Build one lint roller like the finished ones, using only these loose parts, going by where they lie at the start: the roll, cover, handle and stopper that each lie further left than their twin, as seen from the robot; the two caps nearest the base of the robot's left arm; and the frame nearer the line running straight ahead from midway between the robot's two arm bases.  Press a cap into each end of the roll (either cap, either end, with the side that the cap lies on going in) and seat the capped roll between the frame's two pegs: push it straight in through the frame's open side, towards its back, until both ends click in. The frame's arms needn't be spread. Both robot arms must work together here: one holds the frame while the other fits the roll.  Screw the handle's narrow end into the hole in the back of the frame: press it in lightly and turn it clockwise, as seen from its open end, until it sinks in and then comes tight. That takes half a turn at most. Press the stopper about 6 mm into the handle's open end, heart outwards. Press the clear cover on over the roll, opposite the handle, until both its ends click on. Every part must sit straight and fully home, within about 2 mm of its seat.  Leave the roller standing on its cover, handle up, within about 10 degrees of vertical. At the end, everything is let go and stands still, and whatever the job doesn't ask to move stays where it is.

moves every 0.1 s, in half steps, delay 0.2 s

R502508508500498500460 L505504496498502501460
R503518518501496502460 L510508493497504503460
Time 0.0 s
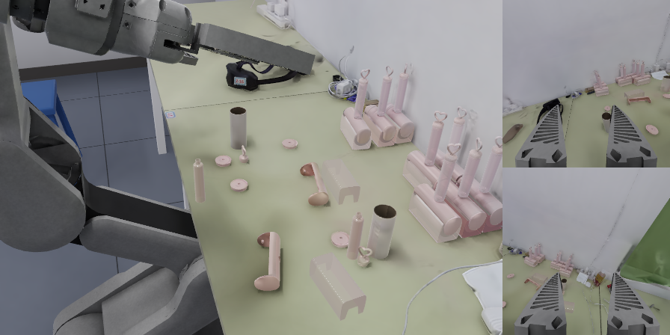C534 R508550383589537527539471413119e396568319 L466600527589535529520527406119e312545530

R504522522499496502460e485494500 L514510490497504503460
R506520521499496502473e480488497 L516508489498504501460
R502522520499496504481 L514506490498504501460e505522496
R502520520501496502500 L512508490497504503483e505522496
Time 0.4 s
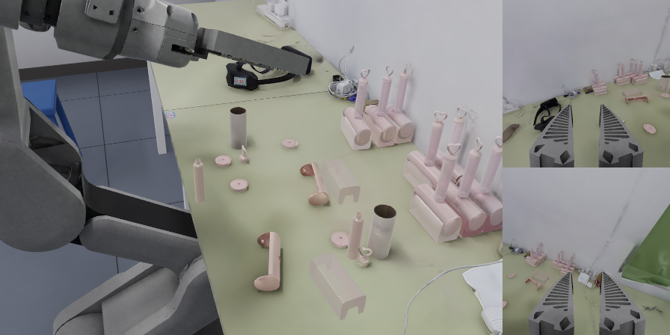C534 R510553386588538529541471414053e396568319 L468602526589537526518525405044e313546531

R504522522499496502500 L512508492
R505520524501496502500e487492498 L516506489496504501500
R504520522499496502500e482488497 L516508489497504503500
R500522521499494504500 L512508492
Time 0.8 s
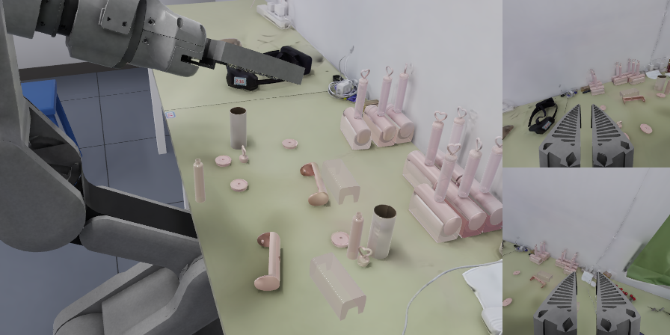C534 R511557390587539531543471415047e395568319 L470604524589539523515523404025e315550531

R501520518 L514506492498504501500
R504520520501496502500e494498500 L514508492496504501500
R504518522500496500500e495494497 L514508492497504503500
R503524524499494502500 L516508489499504502500
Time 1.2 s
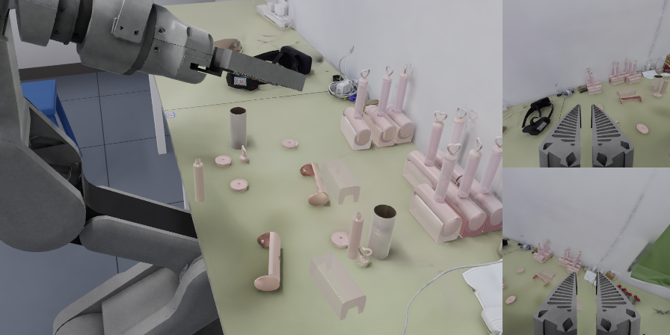C534 R511561393585541533546472416047e394567319 L472606522589541521513521403025e317553533

R502520522499494502500 L514506492499504502500
R502518520 L512508490497504503500e518500520
R504520520501496502500 L512508492499504502500e519498522
R505520524501496502500e507490494 L514508492498504501500
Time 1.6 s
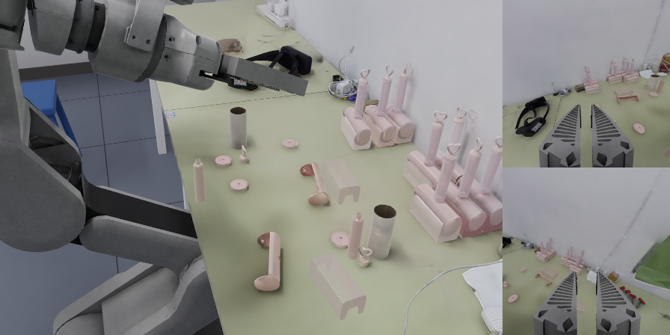C534 R512565397583542535549472417047e395567319 L475608520588543517510519402025e320555535

R507518523501496502500e510486491 L516508491496504501500
R503518518499496502500 L512508490
R502518516499496502500 L512506490499504502500
R506520519499496502500 L514510490497504503500e522502519
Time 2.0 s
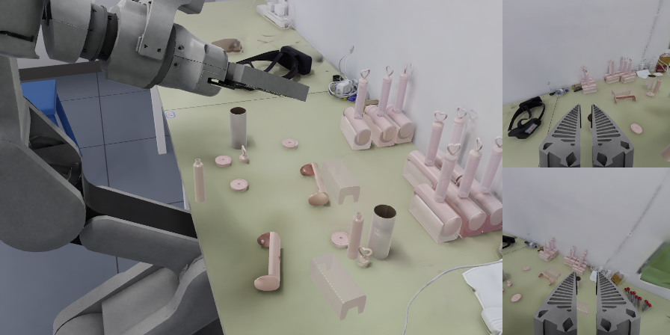C534 R513569402582544538552473419047e396566318 L477609519589544515508518402025e323556538

R506520521499496502500 L516508491497504503500e525500522
R506518521501496502500 L517506493499504502500
R505516517 L513504496
R505516517501496502500 L511506495499504502500
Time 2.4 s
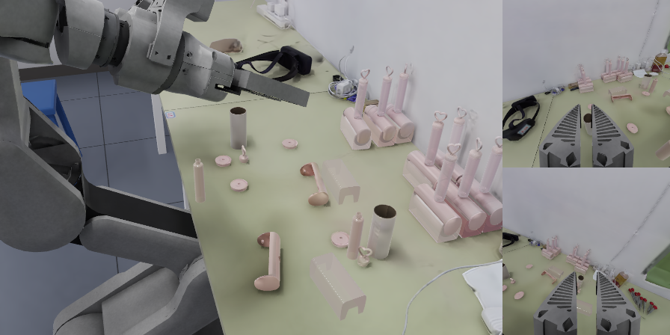C534 R513573406580545540555473421047e399566318 L480611517588546511504515401025e327557540

R507516519499494502500 L512510492
R508516521 L514510492499504502500
R507518523500496500500 L516510489497504503500
R505512517 L512506492
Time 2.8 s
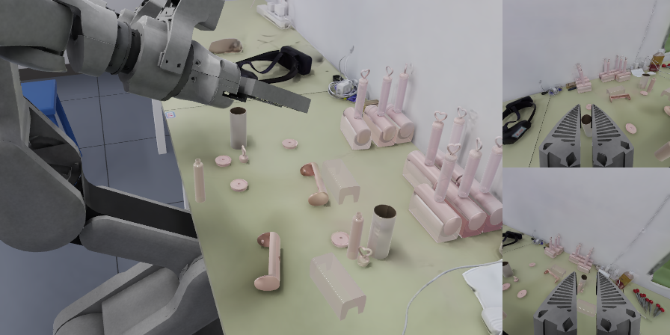C534 R514577409578547542557474422047e401566317 L482613515587548509502514401025e330558542

R505512517501496502500e510488493 L512506492499504502500e520496517
R507516519501496502500e514484492 L512510492e522494519
R504524522499494502500 L515508494499504502500
R502524522499494502500 L516506491
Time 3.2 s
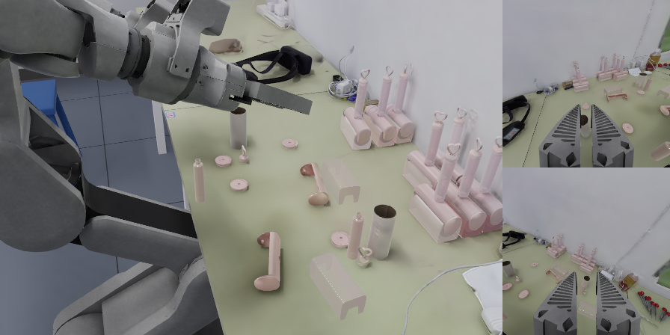C534 R515580413577547544559475423047e403565317 L484615513587550506500513401025e334559544

R503518518 L512506492498502501500
R503516518501496502500 L513508494497502503500
R506518519 L512510492
R504520522499496502500 L515508494499504502500
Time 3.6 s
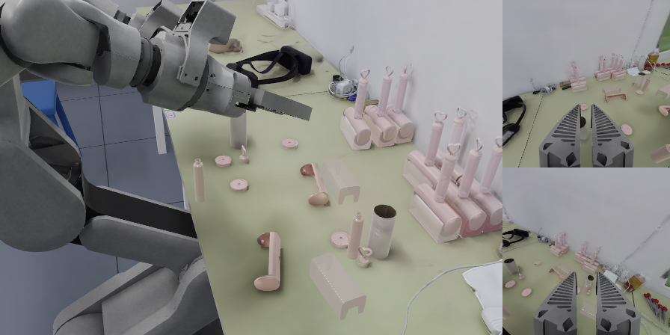C534 R516585416574549546562475425047e406564316 L487616512586551503498510400025e338560547

R504518522499494502500e523484493 L515508494
R503512518 L513506494499502502500
R501520518501496502500 L512508492
R501522518499496502500 L515508494499502502500
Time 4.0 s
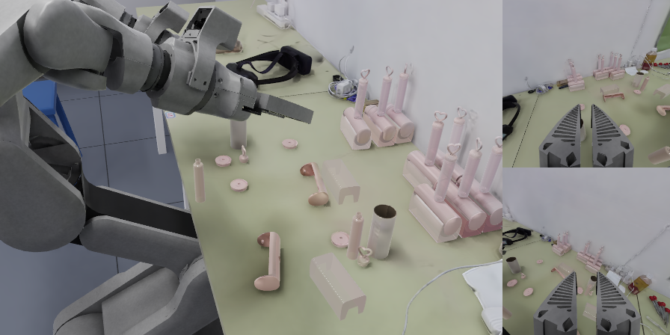C534 R516588420572550548564476427047e410563316 L489618510585553501496508400025e341562548

R502522520499496502500 L515508494e522498512
R502520522501494502500 L515508494499502502500e522498512
R505512517 L513506496
R502514516501496502500e517486495 L514504498498502501500
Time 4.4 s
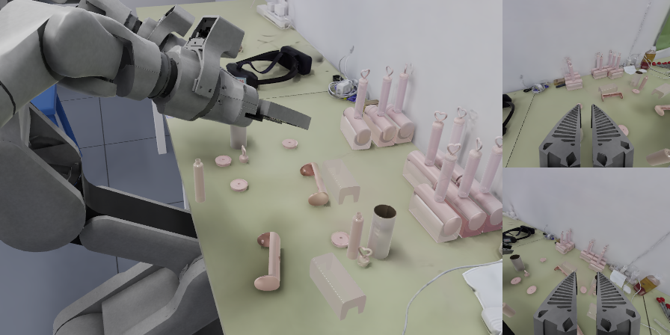C534 R516593424570552550567477430047e412561315 L491620508584554499494507400025e345563549

R501518518e522482496 L513510494
R499526519499496502500 L512512490499502502500
R498526521499494502500 L514508492499502502500
R501516516 L512504497
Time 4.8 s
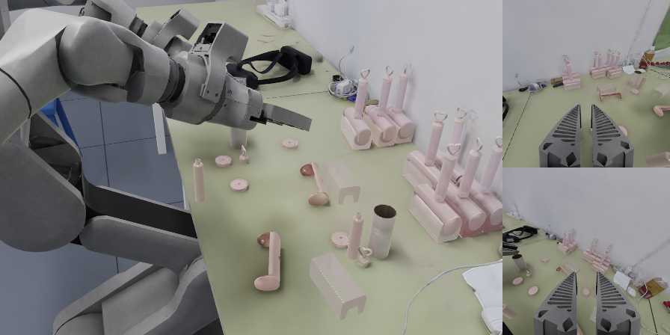C534 R517596428568552551569478431047e415559315 L494622506583555497493505400025e349564550

R499514517499496502500 L512506497501500502500
R501516518499496502500 L513510494499500502500
R500520521499494502500 L517508495499502502500
R500520521501494502500 L517508495
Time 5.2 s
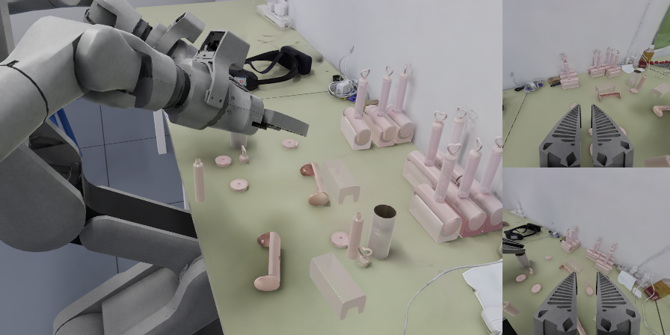C534 R516600431565554553572479433047e419558315 L496624505582556496492504400025e352566551

R501514516e512510505 L511506495499500502500
R501514516501496502500e514512506 L512506497
R503512518500496500500 L513510494
R504516520498494501500 L515510494499500502500
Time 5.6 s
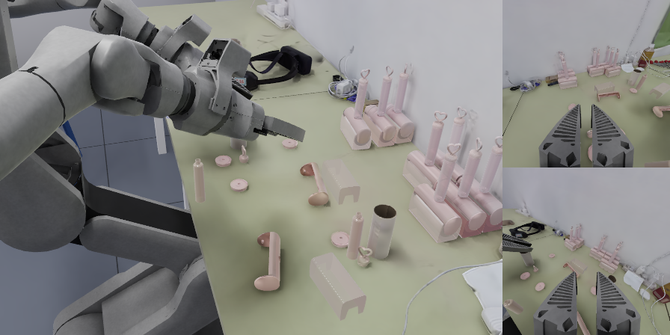C534 R515605435562555555574481436047e422557315 L498626504581558495492503400025e356568551

R500518521 L515508496
R501512516500496500500e514512506 L514504498
R500514515501496502500e511520509 L512506497501500502500
R505510517500496500500 L513510496
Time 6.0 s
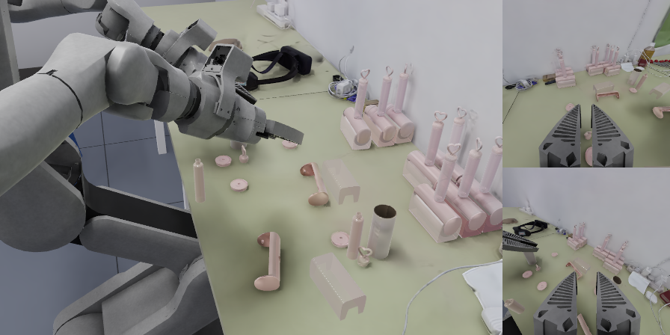C534 R514609438560557557577481438047e426557316 L500628502581559494491502400025e360571551

R504514520500496500500 L515510494499500502500
R502514520498494501500e519512509 L515508496
R504510513e510526512 L512506497
R511500516501496498500 L512508497499498502500
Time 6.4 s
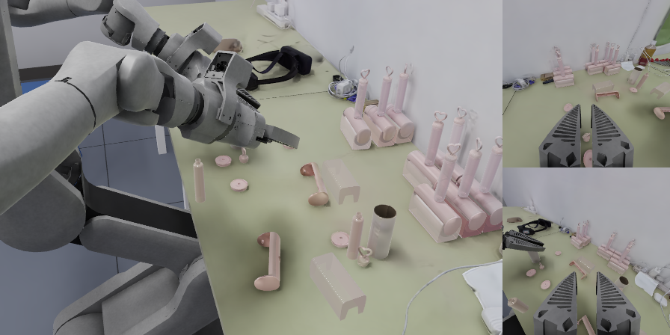C534 R513614442556559558579483441047e429559317 L503630500580560494491501400026e363573550

R501508518502496499500 L513510496
R497516520501496502500 L515510494
R501516518499494502500e511532516 L515510496501498502500
R504508513e498550521 L512508497
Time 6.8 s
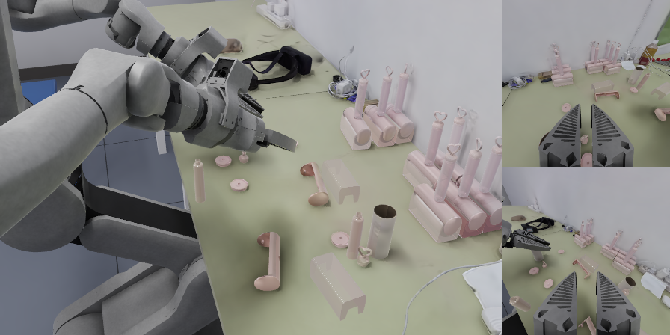C534 R512617445554559560581484443047e431562319 L505632499579561494492500400025e366576549

R509502516502498499500 L513506494
R500510521502496499500 L513510494499500502500
R499514519500494500500e501536518 L513510496
R499514519501494502500e498542523 L515510494499498502500
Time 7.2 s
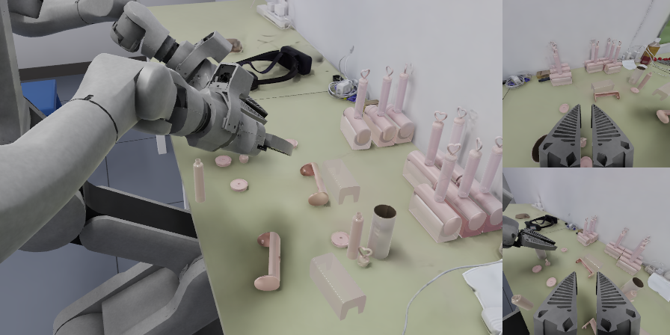C534 R511621448551561561583485446047e432568322 L507634498578562494493500400025e369579548

R498512515 L511508495
R498512515501498502500 L511508495
R496516516498496501500 L510512493501498502500
R499516517498494501500 L513510494
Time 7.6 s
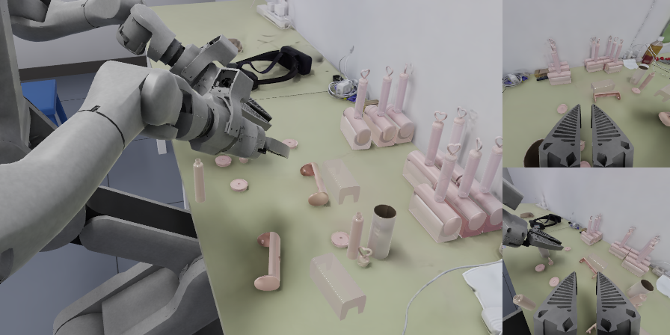C534 R510625451548562563585487449047e432573325 L509637497577563494493499400026e372581546

R497516520501494502500e503524518 L515508494501498502500
R500512515e499524517 L512508497
R494516514501496502500 L513508496501498502500
R492518517499496502500 L513512494
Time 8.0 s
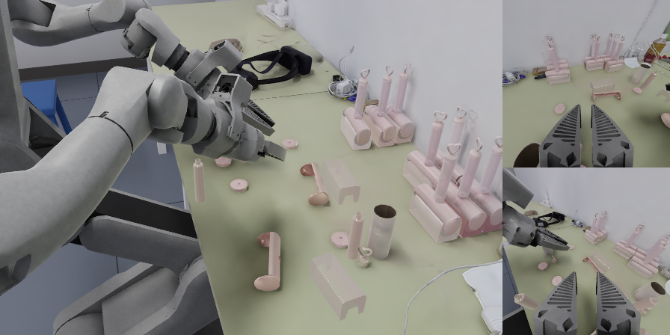C534 R508628454545562564587487452047e433576327 L511639495576564495495499400025e375584545

R495520518499496502500 L513512494501496502500
R497516518501494502500 L513510494
R498512513 L511508495
R496514514501496502500 L512508497501498502500
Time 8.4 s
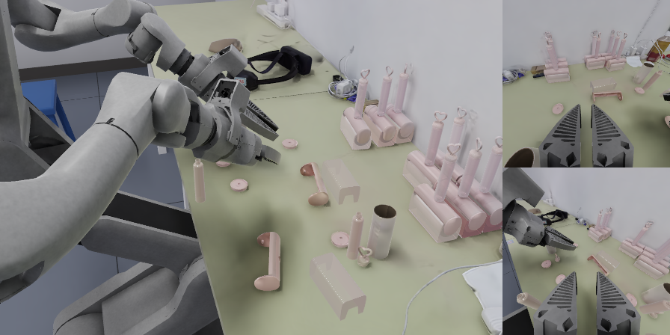C534 R506633457541564565589489455047e434579329 L513641494575565497497499400025e378586543

R493518519499496502500 L513510494e513520480
R493518519499494502500 L514510490501498502500e514522475
R495516518 L511512488
R498514513501496502500 L510510493501498502500
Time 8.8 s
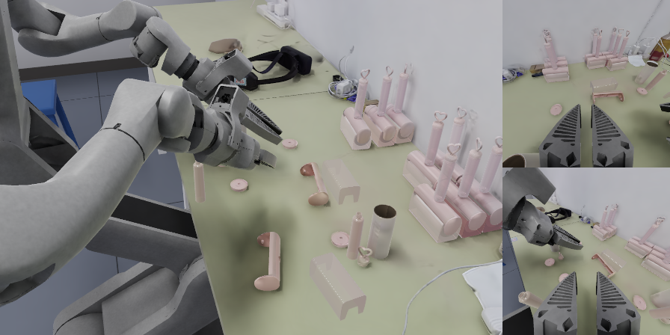C534 R504637460537565566590491458047e434581331 L515644493575566498498499400026e381589540

R494514516501496502500 L512510497
R495516518501496502500 L513510494501496502500
R491518521501494502500 L513512494e512518478
R493520519499494502500 L514510492
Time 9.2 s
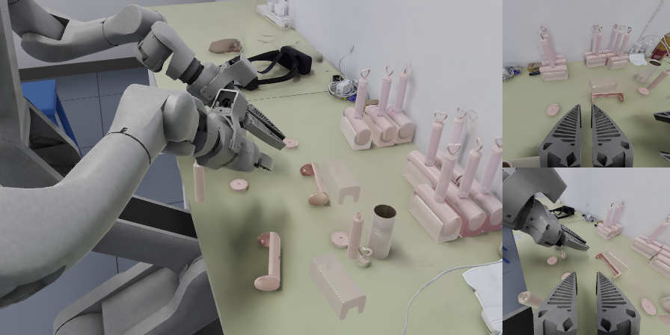C534 R502640463534566567592492461047e435583333 L517646492574567499500499400025e384591537

R496514516 L509510489499498502500
R496514516501496502500 L510510491
R492518517501494502500 L512512490
R493520519501494502500 L512512492501498502500
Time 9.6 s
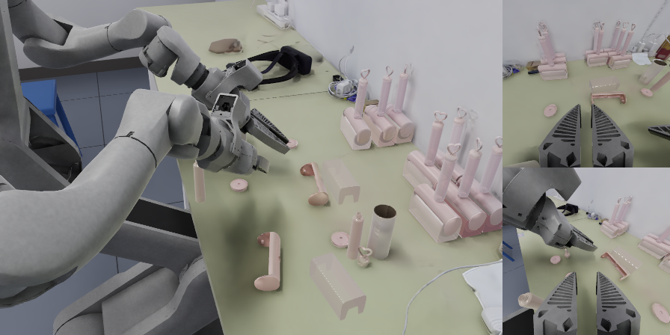C534 R500645466531567568593494464047e436585336 L519648490573568500501499400026e386593533

R493518519501494502500 L514510492e513518471
R494514516 L511508495500496500500e509518473
R496512516501496502500 L507512490
R492514517 L506514492501498502500
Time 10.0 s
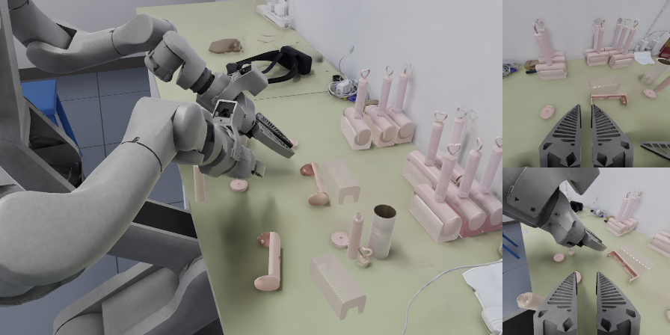C534 R498649469527568569594495467047e437586338 L522650489573568502503500400026e388595530

R496514516499496502500 L509510493
R494512516 L511506495501498502500
R498510513501496502500 L512506497e510510478
R495512512 L509506495e506512477
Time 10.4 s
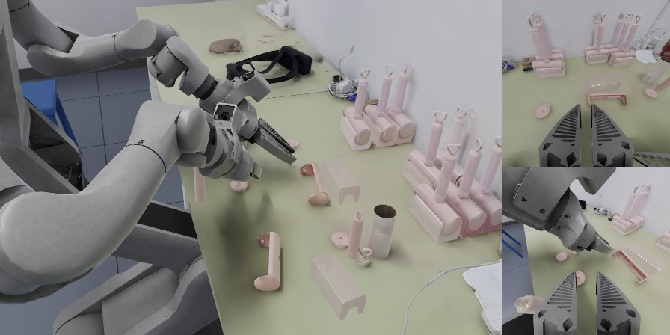C534 R497652472524568569595497470047e438588340 L523653488572570503504500400026e390597528

R498508509 L504506493500498500500
R496506509500498500500 L502508493
R496508509500496500500 L503508495
R498508509 L503506497501498502500
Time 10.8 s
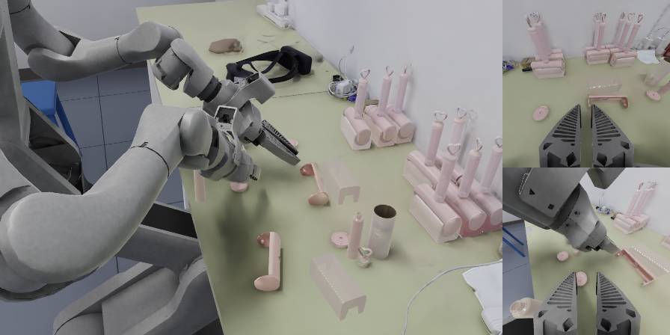C534 R495654473522569569596498471047e438589342 L525654487572570504505500400026e391598525

R498506509501498502500 L506502498
R496504509 L505502496
R498504509 L503504497
R498506507498498501500 L503504497
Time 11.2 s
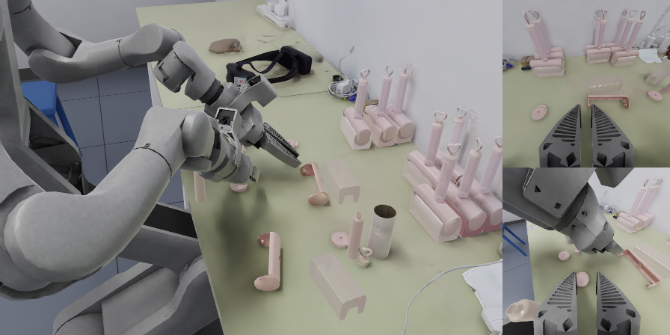C534 R495656475521569570596499473047e439590343 L525655487571570504506500400026e392598523

R497506505 L505502496
R497506505500498500500 L505502496e504506484
R497508505 L507500496498498501500e503508482
R498506507500498500500 L502506493
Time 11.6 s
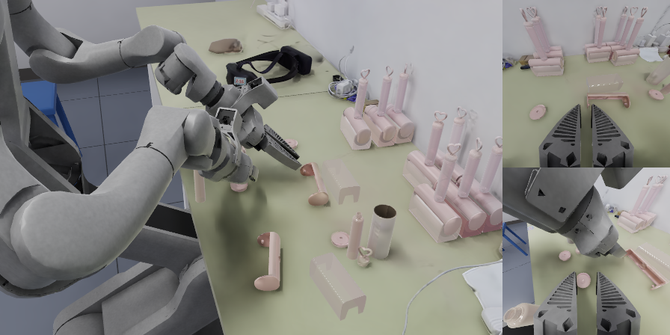C534 R494657476520569569596499474047e439590344 L526655487571570505506501400026e393599523

R498504507 L501506496
R498504507501498502500 L502504499
R498506507 L504502499
R498504507500498500500 L505502496
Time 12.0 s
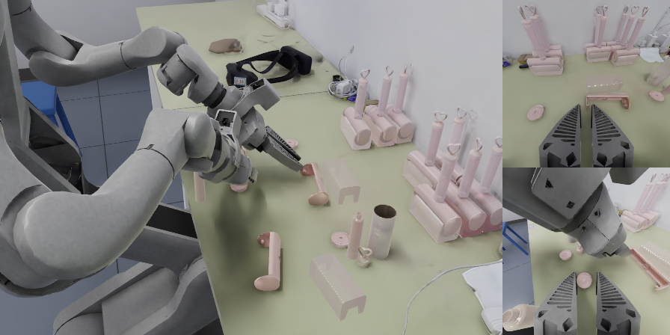C534 R493658476518569570597500474047e439591345 L526656486570571505507500400026e393599521

R498502507 L505500496
L503498497
L503496497
L503498497
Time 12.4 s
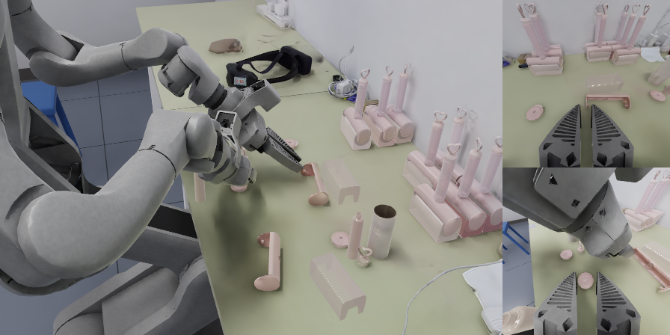C534 R493659477518570570597500475047e440591345 L527657486570571505507500400026e393599521

L501498498
hold
hold
R500500500 L502502499
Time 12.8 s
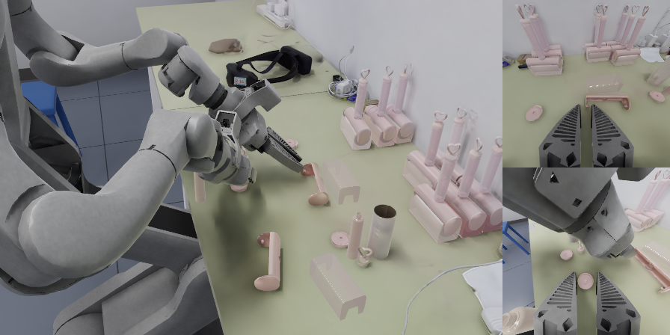C534 R493659477518569570597500475047e440591345 L527657486571571505507500400026e394599521

R500502500 L504504501
L506506500
R498502499 L506506500
R498502499 L506506500
R498504499 L506506500
R498506499 L506506500
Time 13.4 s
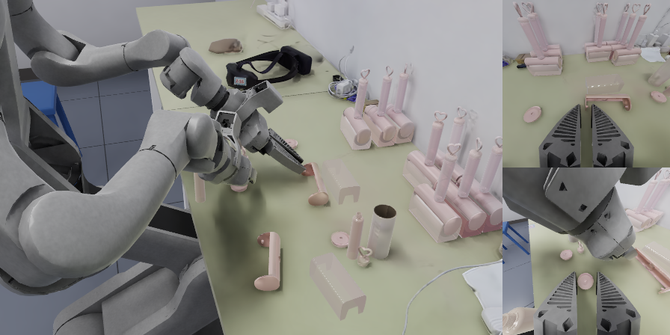C534 R493659477518569570597500475047e440591345 L528658486571571505507500400026e394599521

R495506497 L504506501e505504488
R495506497 L504506501e505504488
R495506497 L502510499
R495506497 L502512499
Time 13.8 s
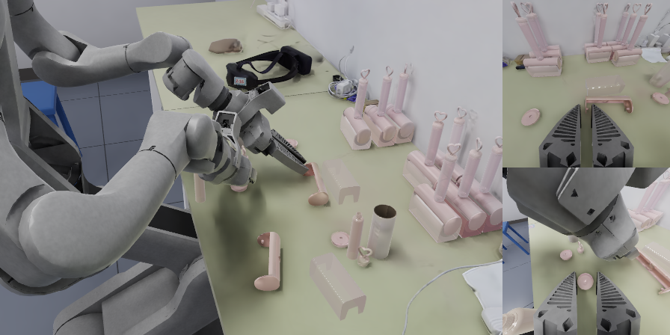C534 R493659478518569570597500475047e439591345 L530658486571570505507500400026e395599520

R495508497 L502506501
R497510497 L504504499
R499510498 L504506501
R498508499 L504504501
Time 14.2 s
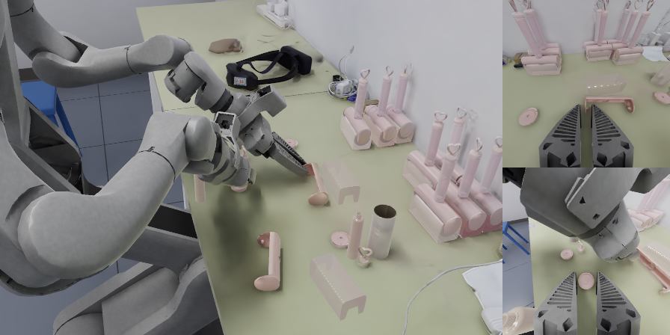C534 R493660477518569570597500475047e439591345 L530660486571571505507500400026e396599520

R496506499 L502502501
R496506499 L504504501
R498508499 L504504501
R498508501 L504502501
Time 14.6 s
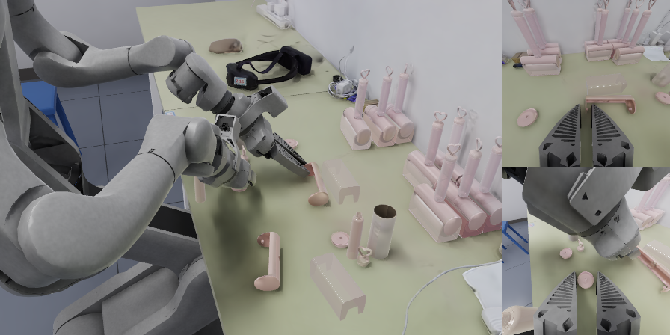C534 R493661477518569570597500475047e439591345 L531661486571571505507500400026e396599520

R498506501 L502502499
R496504501 L502504499
hold
hold
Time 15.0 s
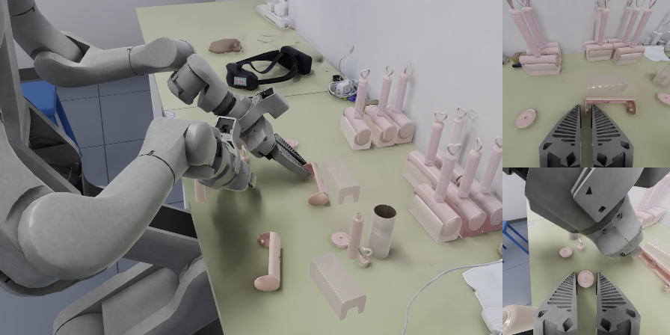C534 R493662477518569570597500475048e439591345 L531661486571571505507500400026e397599520

R498502501500500500471 L500500500501498502475
R498502501500500500471 L500500500501498502475
R498502499500500500483 L500500500500500500492
R499502498500500500483
